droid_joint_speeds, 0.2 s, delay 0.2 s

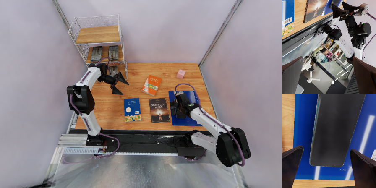R joints 20 65 31 -31 15 6, 222 -276 51, 50 -10 -86, 14 -97 20, 83. L joints -2 110 94 -78 57 -23, 318 143 209, -7 -84 -54, 42 -52 74, 83. Camera -114 11 864, 51 2 -86, 2 -100 -1

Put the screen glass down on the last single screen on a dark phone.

[-0.28, -0.12, -0.11, 0.07, -0.29, 0.14, 0.00, 0.00, 0.00, 0.00, 0.00, 0.00, 0.00, 0.00]
